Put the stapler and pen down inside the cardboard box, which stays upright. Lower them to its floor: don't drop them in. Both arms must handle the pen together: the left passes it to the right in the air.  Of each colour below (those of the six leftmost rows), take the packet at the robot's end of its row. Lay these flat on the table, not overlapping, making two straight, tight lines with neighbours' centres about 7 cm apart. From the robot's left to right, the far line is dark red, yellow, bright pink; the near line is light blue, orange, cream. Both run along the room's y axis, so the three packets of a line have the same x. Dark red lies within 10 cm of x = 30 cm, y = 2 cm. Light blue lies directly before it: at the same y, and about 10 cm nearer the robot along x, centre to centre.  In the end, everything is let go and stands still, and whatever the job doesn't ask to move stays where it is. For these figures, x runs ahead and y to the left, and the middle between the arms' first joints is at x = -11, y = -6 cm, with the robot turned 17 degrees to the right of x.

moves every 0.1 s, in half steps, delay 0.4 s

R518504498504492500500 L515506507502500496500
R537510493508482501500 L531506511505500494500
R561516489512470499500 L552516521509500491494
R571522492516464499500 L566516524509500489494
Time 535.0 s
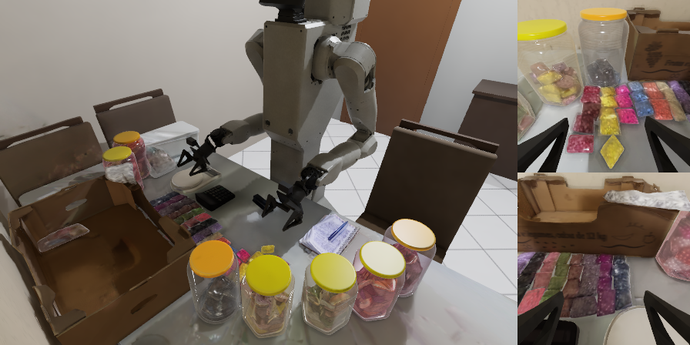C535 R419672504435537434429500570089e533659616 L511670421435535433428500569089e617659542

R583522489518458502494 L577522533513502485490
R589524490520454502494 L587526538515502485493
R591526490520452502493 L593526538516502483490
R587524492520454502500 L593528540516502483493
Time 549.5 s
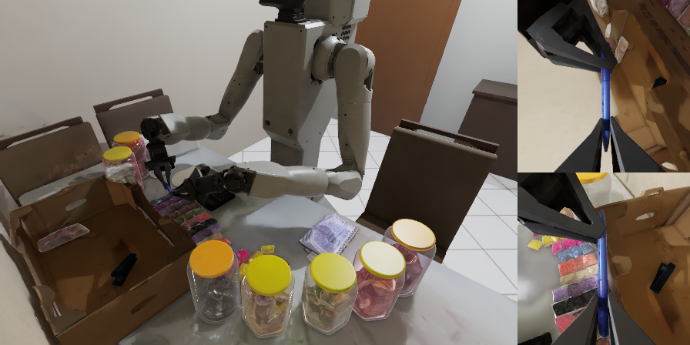C535 R423647440532567433410500457010e451654565 L430641426405532506531594487009e576659464

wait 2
L500500502500500500532
L500502500500500500532
L500502500500500500525
R494500499 L500500502500500500507
R496502500
R496500500
hold
L526494498
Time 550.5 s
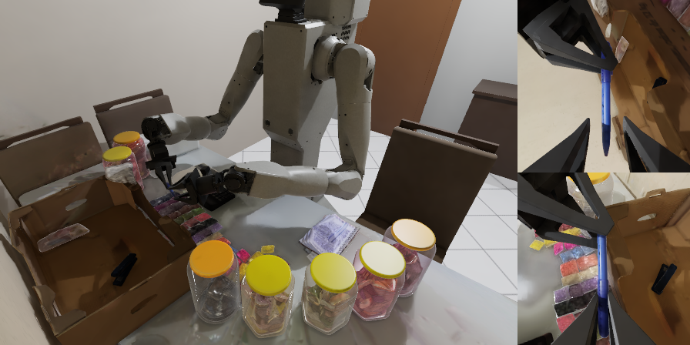C535 R424647440533567433410500456010e451654565 L430641426405531506530594487039e577659464

L552486497
R477508488500508502491 L587500494505494492500
R454518478500516504491 L608522481510488481500
R427528462501526508491 L612552484519482470500
R412528448501534508491e523498440 L610570485523478464500
R399532439501538508491e529494422 L608576485525478462500
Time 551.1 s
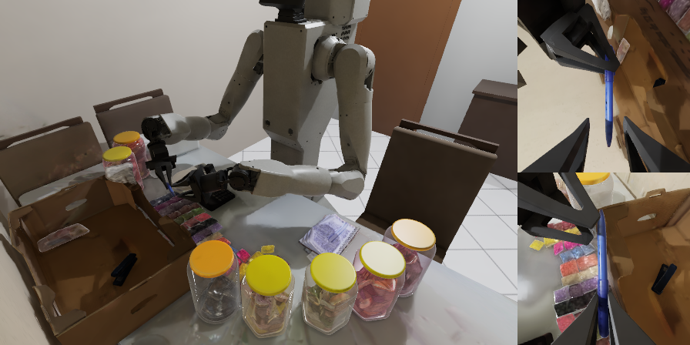C535 R424648439532567433410500457010e452654564 L436639427405531507531594488039e581660465

R397536433499540508491 L606576487525478462500
R397540433501538508491 L606576485525476462505
R399544435501536508491 L606572483525476462505e564486500
R407556440501540510491 L606574485525476462500e563484495
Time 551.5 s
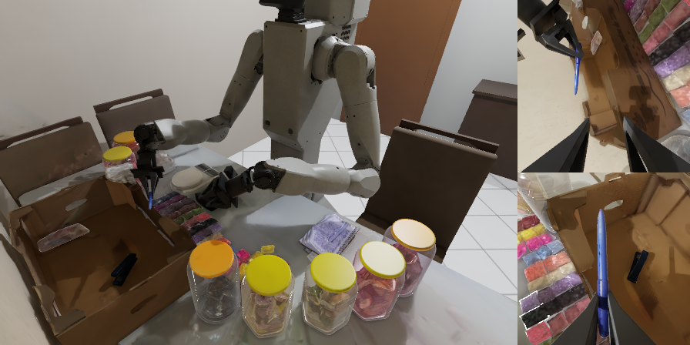C535 R406654433513569429403494477010e454653557 L457649423414551500551586506039e595660468

R412568446501544510491 L610574480523476462500
R450584457510540497491 L608572481525476462500
R477594470517536485491 L606574485527478462500
R494586481517532485491 L606578481525476462500
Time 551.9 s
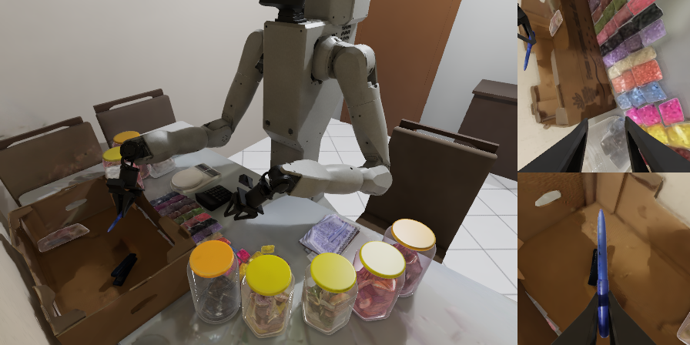C535 R379665420481569431402484511010e459649539 L481666420434575499570563534043e607659470

R497576488513530487491 L610582478526476460500
R505568492511524489491 L594580478523478464505e541470469
R506562495509518491491 L575574474521478468505e530468456
R507548493507514493491 L555558469515484471500
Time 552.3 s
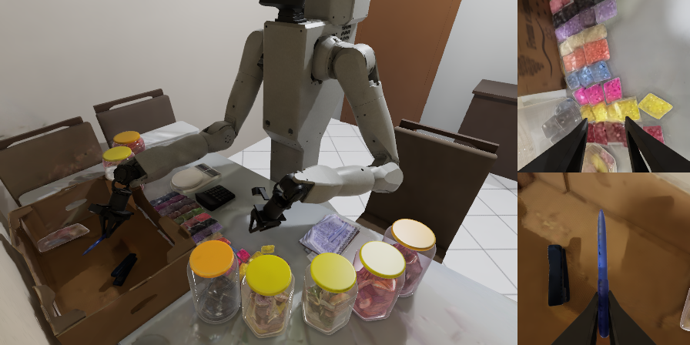C535 R371682416467576444407485534010e463643526 L499677418452588504576539552043e615656469

R505538492505512494491 L535540469512488479500
R503524492502506496491 L512524479507492489500e499480464
R503516490500502498491 L507516489505494492500e507476462
R501514494 L509506487503496494500
